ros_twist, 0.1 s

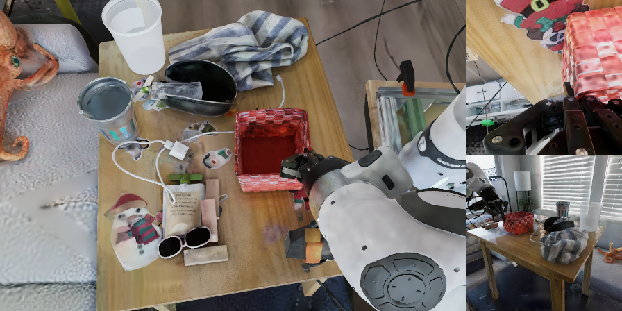R 340 117 77, 10 -72 -69, 99 2 12, 4. Camera 452 415 660, 3 -45 -89, -100 -5 -1

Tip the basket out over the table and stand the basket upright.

twist: {linear: {x: 0.000, y: 0.000, z: 0.000}, angular: {x: 0.00, y: 0.00, z: 0.00}}
gripper: {position: 0.000}
